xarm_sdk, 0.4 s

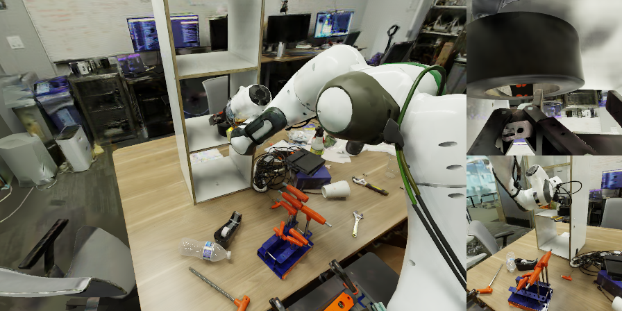R 836 30 381, 79 4 -62, -4 100 1, 66. Camera 28 368 832, 73 -36 -59, -44 -90 0
arm.set_servo_cartesian([835.9, 29.8, 381.0, 178.8, 51.9, -178.9])
arm.set_gripper_position(678)

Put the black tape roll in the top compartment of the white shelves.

arm.set_servo_cartesian([847.2, 31.1, 366.9, 179.7, 51.9, -178.4])
arm.set_gripper_position(683)
